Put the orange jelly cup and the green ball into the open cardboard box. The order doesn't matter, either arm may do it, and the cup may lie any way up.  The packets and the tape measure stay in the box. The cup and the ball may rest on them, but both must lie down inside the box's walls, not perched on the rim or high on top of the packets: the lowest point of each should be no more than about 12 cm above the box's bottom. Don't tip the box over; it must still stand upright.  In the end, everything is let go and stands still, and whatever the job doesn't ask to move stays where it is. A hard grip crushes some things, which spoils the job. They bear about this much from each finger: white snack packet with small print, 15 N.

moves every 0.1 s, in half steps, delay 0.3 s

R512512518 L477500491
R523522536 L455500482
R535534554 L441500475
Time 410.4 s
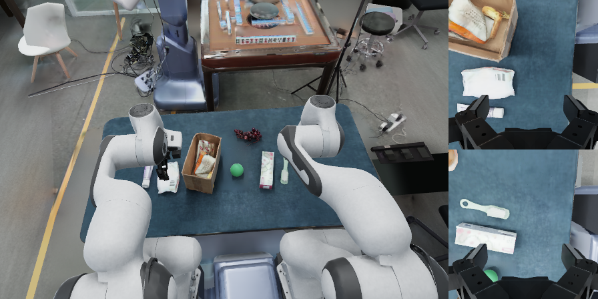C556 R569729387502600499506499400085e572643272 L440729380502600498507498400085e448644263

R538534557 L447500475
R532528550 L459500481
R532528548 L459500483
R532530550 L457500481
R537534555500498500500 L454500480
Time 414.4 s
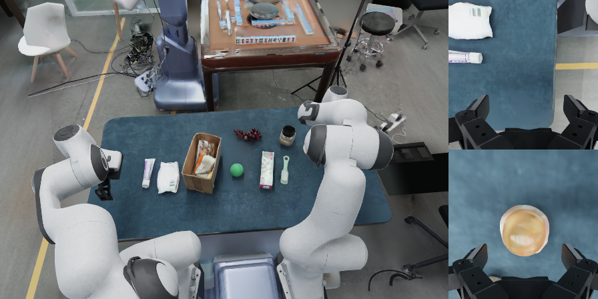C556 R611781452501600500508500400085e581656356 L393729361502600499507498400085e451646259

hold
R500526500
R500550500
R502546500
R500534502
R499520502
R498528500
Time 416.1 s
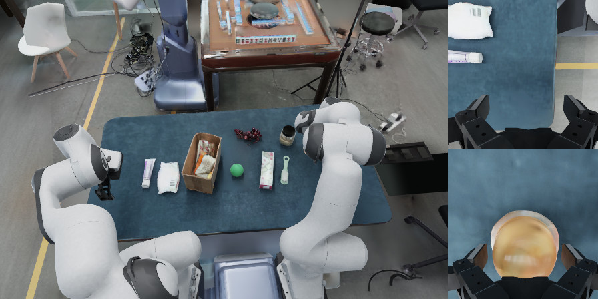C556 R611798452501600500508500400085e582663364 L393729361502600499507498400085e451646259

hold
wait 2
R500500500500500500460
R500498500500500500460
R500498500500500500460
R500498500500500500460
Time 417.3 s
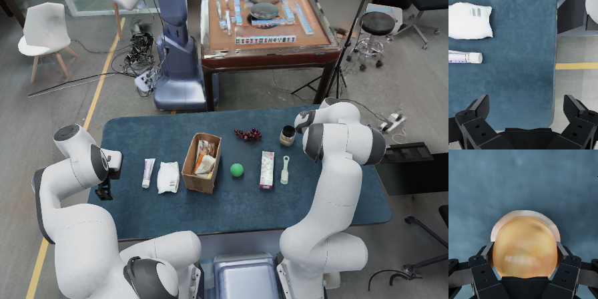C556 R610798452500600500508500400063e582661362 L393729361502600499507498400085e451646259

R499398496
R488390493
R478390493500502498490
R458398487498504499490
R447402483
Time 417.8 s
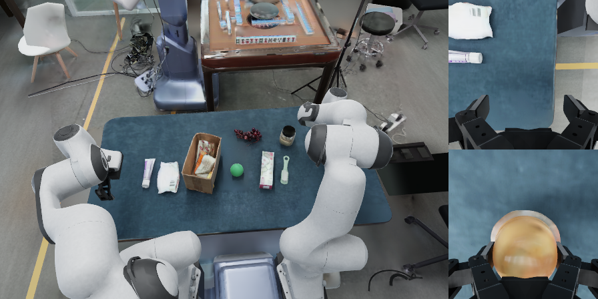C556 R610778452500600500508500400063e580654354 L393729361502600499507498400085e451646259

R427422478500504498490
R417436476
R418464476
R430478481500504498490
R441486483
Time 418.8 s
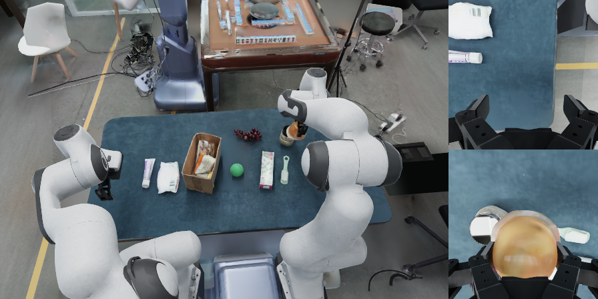C556 R577752444500600500504500400063e572642334 L393729361502600499507498400085e451646259

R460492489500504498490
R456494486
R428492482
R450492487
R464494488502504500490
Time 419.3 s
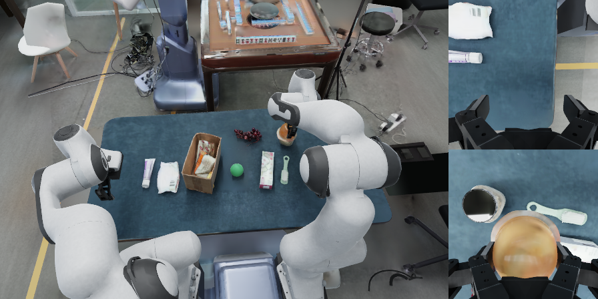C556 R564751441500600499502499400063e570641331 L393729361502600499507498400085e451646259

R456496488
R426494480
R448492487
R463494490500502498490
R458496489
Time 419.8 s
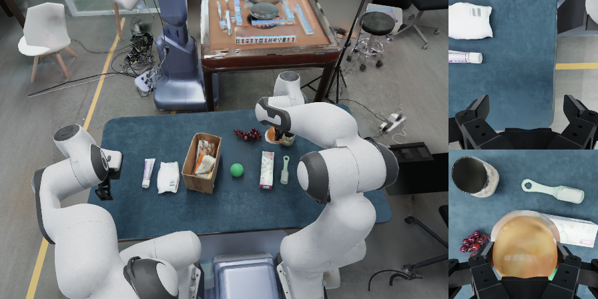C556 R546749437500600500502500400063e567640329 L393729361502600499507498400085e451646259

R426496482500504498490
R448496489
R463498492
R457498491
R427498484
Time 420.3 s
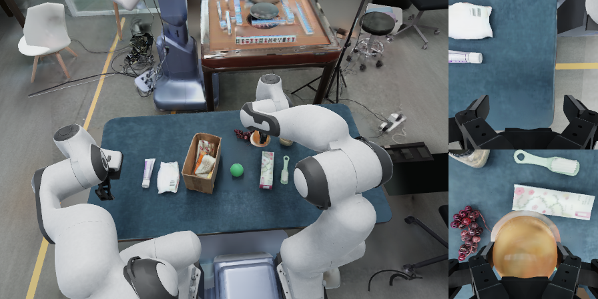C556 R534749433500600500500500400063e565640328 L393729361502600499507498400085e451646259

R448496489
R463498492500504500490
R455498492
R424500483
R446498490
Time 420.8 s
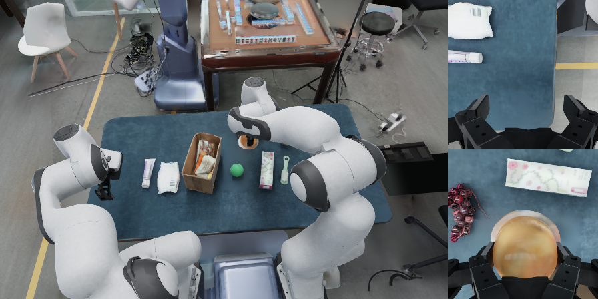C556 R523749430500600500498500400063e562640328 L393729361502600499507498400085e451646259

R462498494501504498490
R457498493
R426498482
R450498487
R462496496
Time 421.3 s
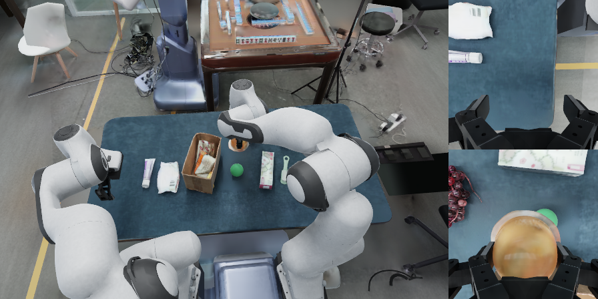C556 R505750426500600500497500400063e559641330 L393729361502600499507498400085e451646259

R455498494500504498490
R425498485
R450498487
R462496494
R455498494500504500490
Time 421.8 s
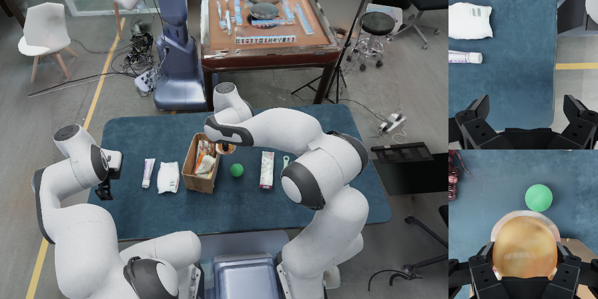C556 R490750422501600499496499400063e555643332 L393729361502600499507498400085e451646259

R431498485
R450498489
R471496498
R473498500
R466500494501502498490
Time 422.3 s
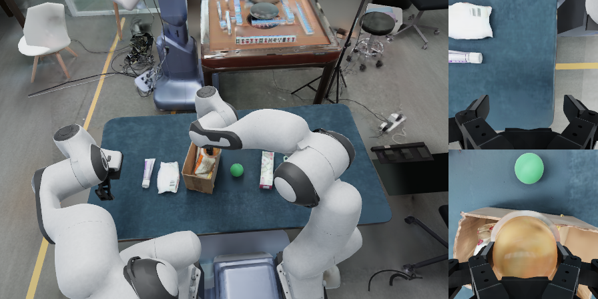C556 R478750419500600499494499400063e551645335 L393729361502600499507498400085e451646259

R472498492
R483496498
R486496501
R485498499
R485498497
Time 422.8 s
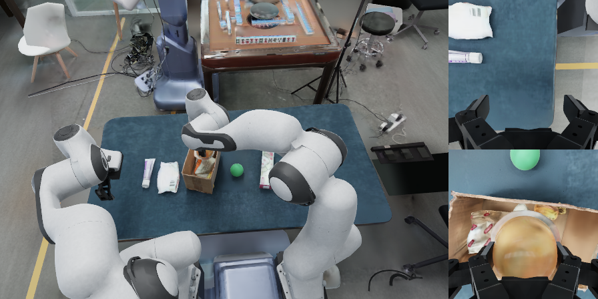C556 R472750418500600499494499400063e549646336 L393729361502600499507498400085e451646259

R485496499
R485496499
R492498502
hold
R502496501
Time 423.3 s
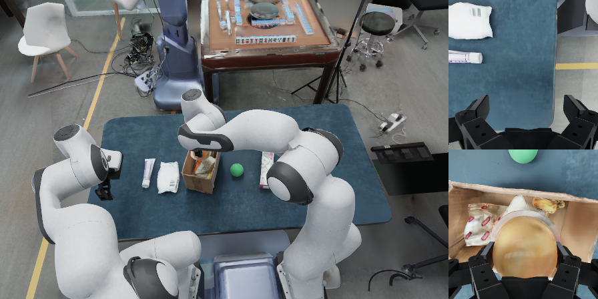C556 R468751417500600499494499400063e548647337 L393729361502600499507498400085e451646259

R502496501
hold
hold
hold
hold
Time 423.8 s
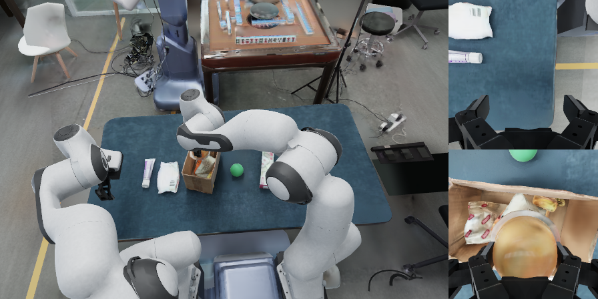C556 R468750417501600500494500400063e546647338 L393729361502600499507498400085e451646259

R502522501508502492490
R505542503518502481490
R502562501525500474490
R499564502525500474490
R502556508525502476490
R502548508522500479490
R499534504515500484490
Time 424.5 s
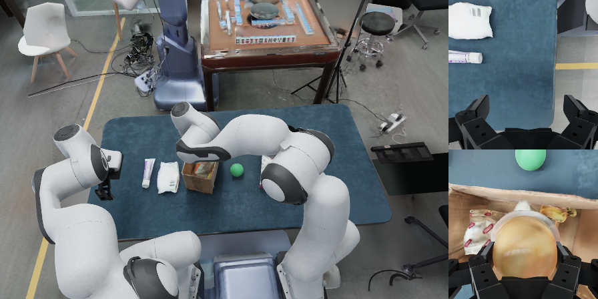C556 R469761417518597514494515401063e542649338 L393729361502600499507498400085e451646259

R501526504508500492490
R501522506507500494490
R501524504505500495490
R498524499505500495490
R496516501
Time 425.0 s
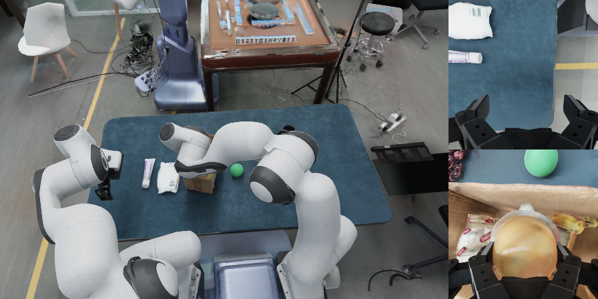C556 R470769418530592526497528404063e536654340 L393729361502600499507498400085e451646259

R500512502503500497490
R500514502
R500518502503500497490
R498514500
R498506500
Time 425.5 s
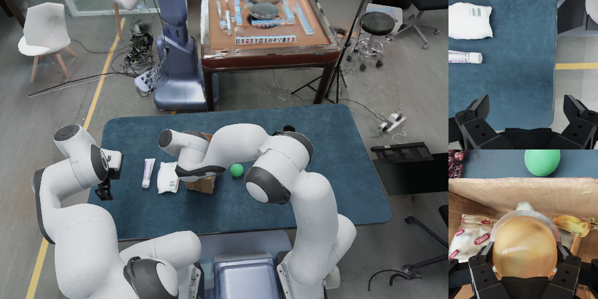C556 R470774418533590529497531405063e533655341 L393729361502600499507498400085e451646259

hold
hold
hold
R500502500500500498520
R500500500500500500520
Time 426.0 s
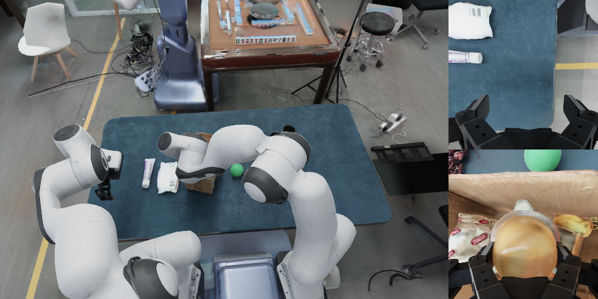C556 R469775418533589530497533406063e532656342 L393729361502600499507498400085e451646259

R498500500500500500520
R498498500500500500513
R499496496500500500505
R497494495
R491476490
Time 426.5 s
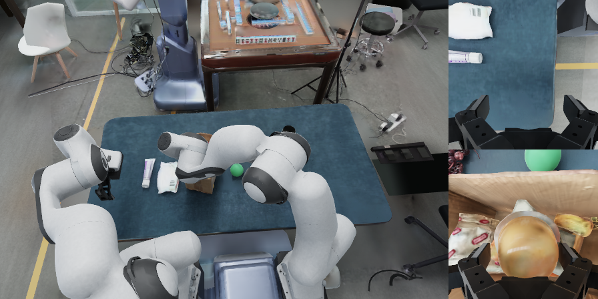C556 R469775418534589530498533406083e532656341 L393729361502600499507498400085e451646259

R488462484
R486448483492500508500
R487448487483500516500
R497450495478500521500
R501454498477500524500
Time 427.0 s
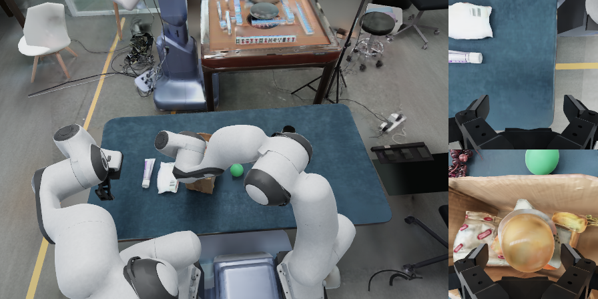C556 R466768416532590529497532405082e535654339 L393729361502600499507498400085e451646259

R498456492477500524500
R499454494477498524500
R497452495477498526500
R497452495475500526500
R499472496485500514500
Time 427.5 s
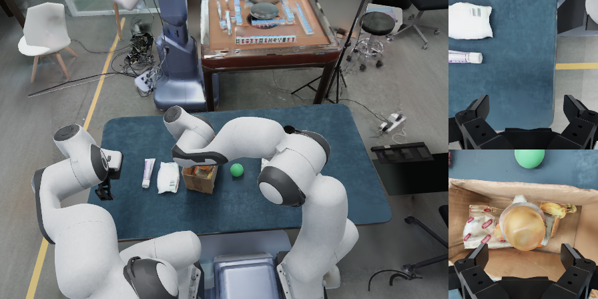C556 R466753415510599509493509401082e543648337 L393729361502600499507498400085e451646259

R499492496495500503500
R494508493
R497506497
R503500503
hold
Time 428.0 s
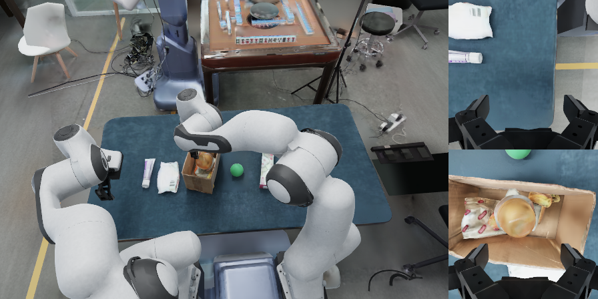C556 R465748414501600500492500400082e547646336 L393729361502600499507498400085e451646259

hold
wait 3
R525502500500506500500
R548502501500512500500
R568504501500518500500
R569504498500520502500
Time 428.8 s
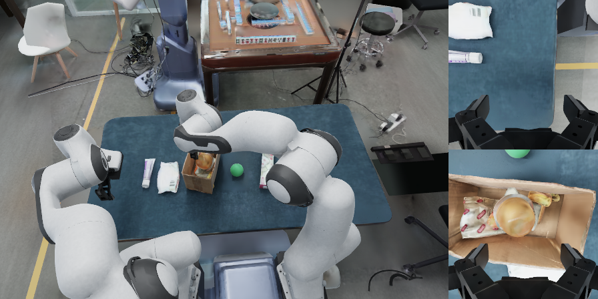C556 R466749415501600500490500400082e548646335 L393729361502600499507498400085e451646259

R559506497500516502500
R561510498500516502500
R564516500498518500500
R568520501500520500500
R562528502500520502500
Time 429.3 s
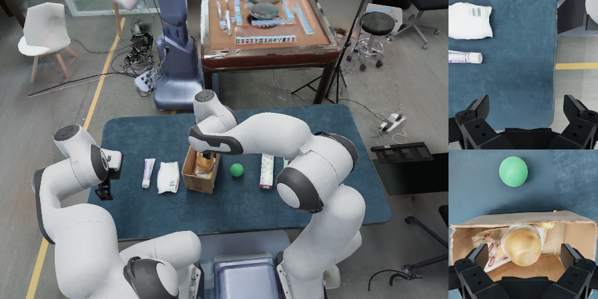C556 R483750415501600500474500403082e554642330 L393729361502600499507498400085e451646259

R557536499500520502500
R555542498500520502500
R548550501500518500500
R539554499500518500500
R531554501500518500500
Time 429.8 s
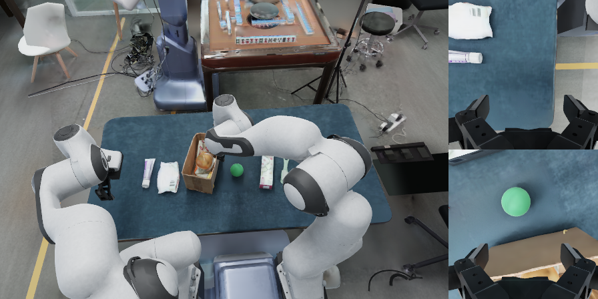C556 R501759415501600499455500411082e557641328 L393729361502600499507498400085e451646259

R521536503502512501500
R513528503502508501500
R504526501500508500500
R506534501500510500500
R505530503500508500500
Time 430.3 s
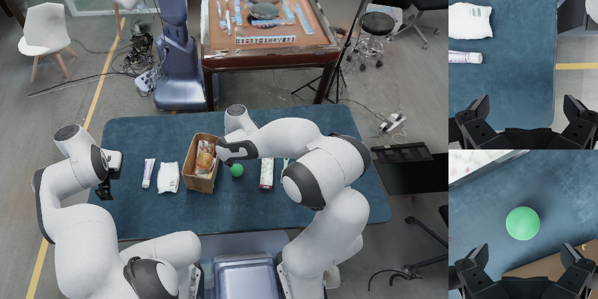C556 R507769416501600500445500416082e557642331 L393729361502600499507498400085e451646259

R504520501500506500500
R502514501
R503514503502504500500
R503516503
R502516501500504500500
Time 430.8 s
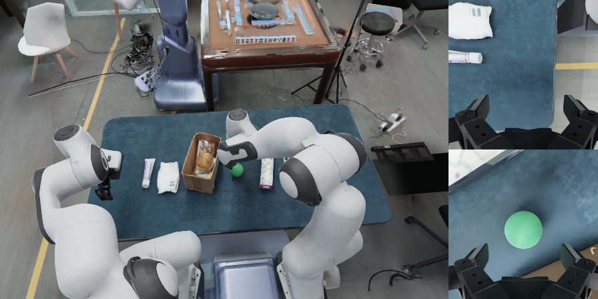C556 R508776415501600499440499420082e556643334 L393729361502600499507498400085e451646259

R502514501500506500500
R500506502
hold
hold
hold
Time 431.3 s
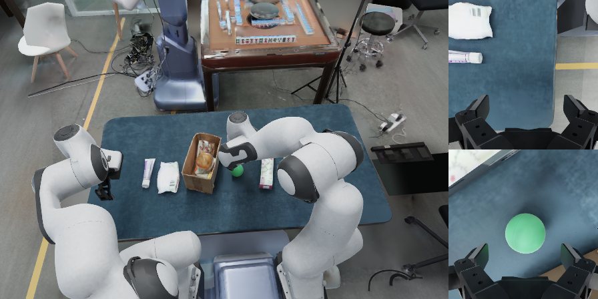C556 R509779416501600499437500422082e556644336 L393729361502600499507498400085e451646259

hold
R502514500
R501530496
R499550496
R498552499
R499538502
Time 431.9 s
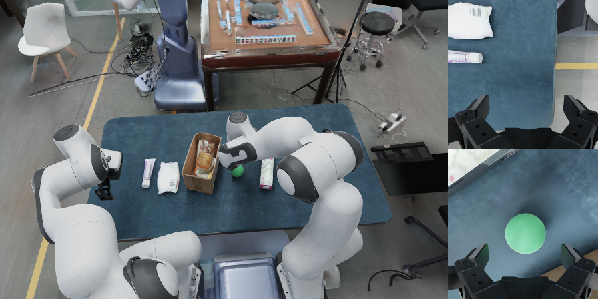C556 R509781415501600499437500422082e555645337 L393729361502600499507498400085e451646259

R500528502
R500522502
R498524500
R499522502
R499518504
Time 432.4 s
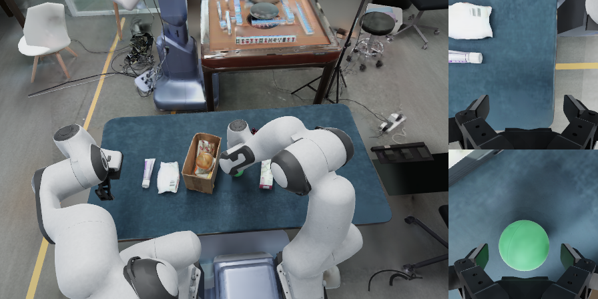C556 R509791414501600499437500422082e552648343 L393729361502600499507498400085e451646259

R500516502
R500516502
R500516500
R499512502
R499506502
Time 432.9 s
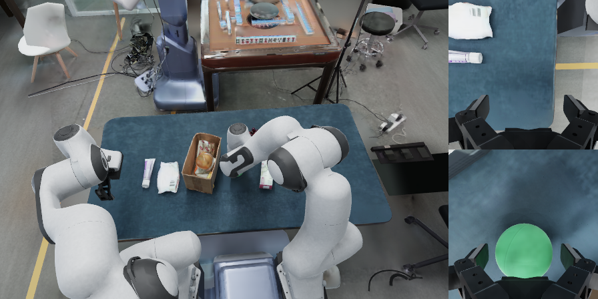C556 R509795415501600499437500422082e551650346 L393729361502600499507498400085e451646259

hold
hold
hold
hold
R500500500500500500460
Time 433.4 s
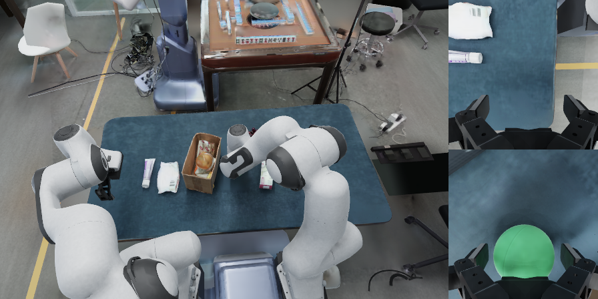C556 R509797415501600500437500422082e551651347 L393729361502600499507498400085e451646259

R500500500500500500460
R500498500500500500460
R500498500500500500460
R500498500500500500460
R500498500500500500460
R500496500500500500460
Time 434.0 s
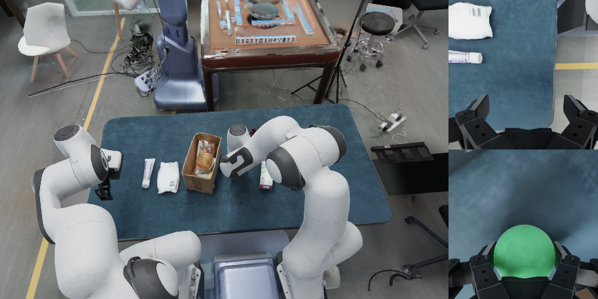C556 R509797415501600500437500422053e551651347 L393729361502600499507498400085e451646259

R500492500500500500460
R500476500500500500460
R500462500
R498432499500506500490
R497414497499514502490
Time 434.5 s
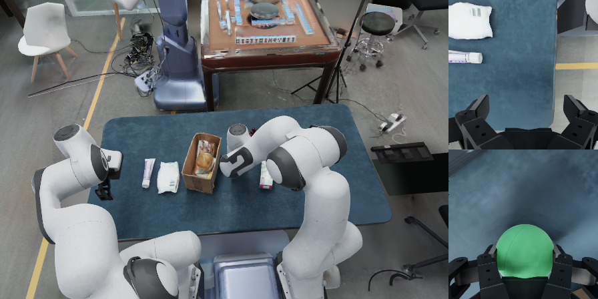C556 R509795415501600500437500422051e552649344 L393729361502600499507498400085e451646259

R492400500499520502490
R490398500498522500490
R481402506500520500490
R473402508500520500490
R458412516498522500490
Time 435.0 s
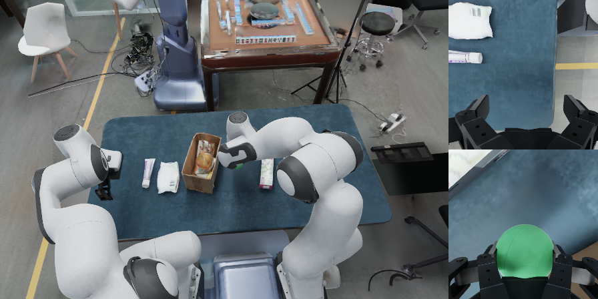C556 R508773416501600500427500431051e556643334 L393729361502600499507498400085e451646259

R447420520498522500490
R437444529498518500490
R439464528498516500490
R445478527498514500490
R443486528500514500490
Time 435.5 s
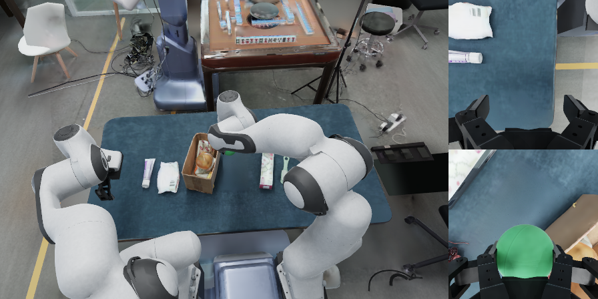C556 R497751420500600500416500446051e556641329 L393729361502600499507498400085e451646259

R442490526500514498490
R442498526500512498490
R464500521500508500490
R475500516500506500490
R478504511500506500490
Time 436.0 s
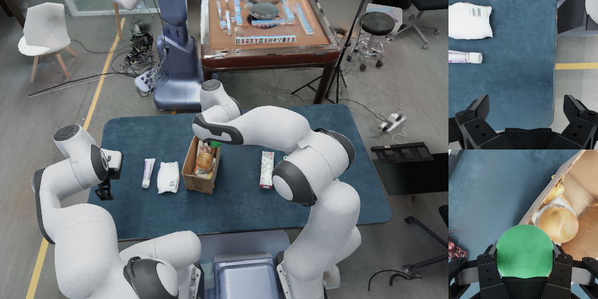C556 R482748427501600499409500458051e551645336 L393729361502600499507498400085e451646259

R470508513500506500490
R476510510500506500490
R485504507
R487500507500502500490
R485502507500504500490
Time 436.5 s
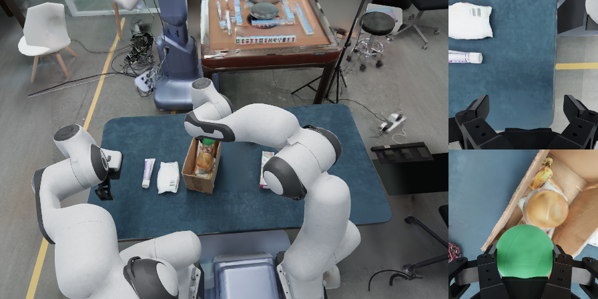C556 R476750431500600499407500463051e546649341 L393729361502600499507498400085e451646259

R485504507
R487504505500502500490e480508501
R491500504e481506496
R492498502
hold
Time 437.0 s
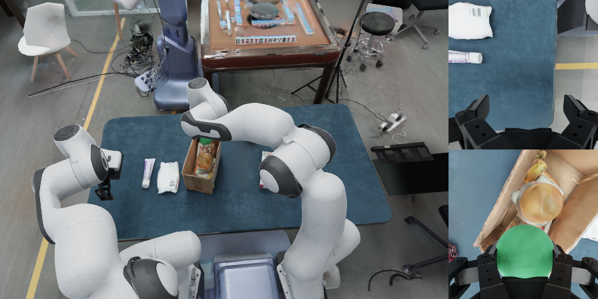C556 R472751432501600500406501466051e544651343 L393729361502600499507498400085e451646259

hold
hold
hold
hold
hold
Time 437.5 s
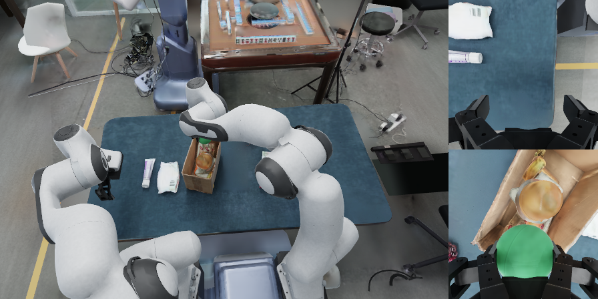C556 R472751433501600500406501466051e542652343 L393729361502600499507498400085e451646259

hold
R500516500
R500532500
R500552500500502500490
R498552500
R498536500
R500526500
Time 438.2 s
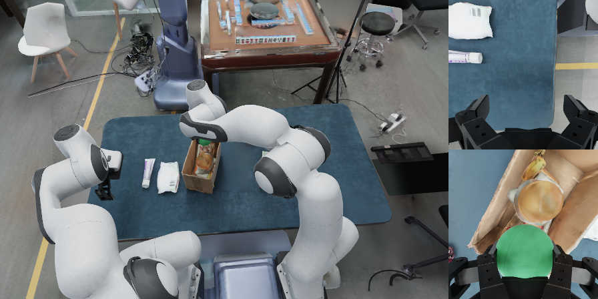C556 R472757432501600499406500466051e541653344 L393729361502600499507498400085e451646259

R500522500e485504495
R500526500e482506494
R498522500
R500516500
R502512501
